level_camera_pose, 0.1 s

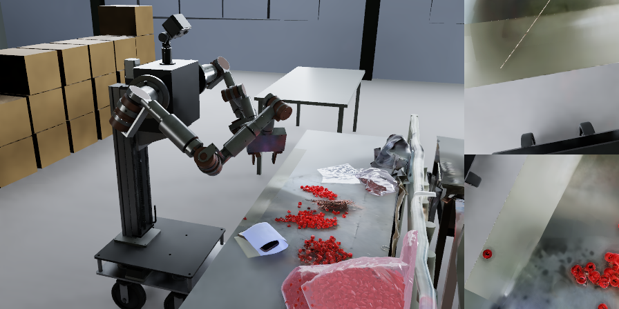R 123 623 1644, -4 93 38, 99 0 11, 72. L 133 664 1858, 32 93 -18, -51 0 -86, 72. Base. Head 0 50. Camera 866, 0 34 94, 100 0 0
R531656661496593538599500511072 L533666715532593482449500414072 B500500500 E500500

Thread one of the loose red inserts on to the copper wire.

L533666715532593482450500414072 B509503500
